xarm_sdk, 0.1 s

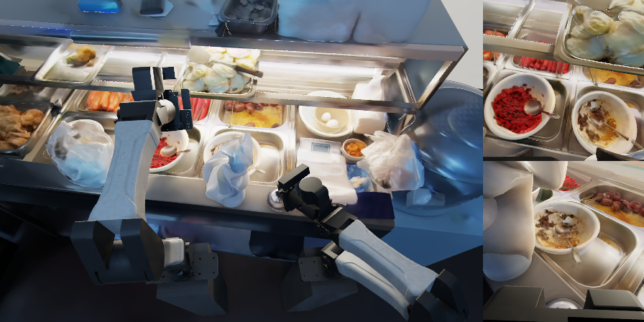R 221 -80 56, 75 49 -45, 55 -83 1, 9. L 336 224 286, 74 -1 -67, 1 -100 3, 74. Camera -164 47 842, 55 -1 -83, -4 -100 -2
right.set_servo_cartesian([221.3, -79.5, 55.5, 178.2, -63.0, 35.2])
right.set_gripper_position(108)
left.set_servo_cartesian([336.5, 224.2, 285.9, 177.7, -48.0, 2.3])
left.set_gripper_position(850)

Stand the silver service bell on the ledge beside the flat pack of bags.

right.set_servo_cartesian([225.1, -74.7, 50.0, 179.9, -66.5, 33.7])
right.set_gripper_position(0)
left.set_servo_cartesian([336.4, 224.2, 285.7, 177.7, -47.9, 2.3])
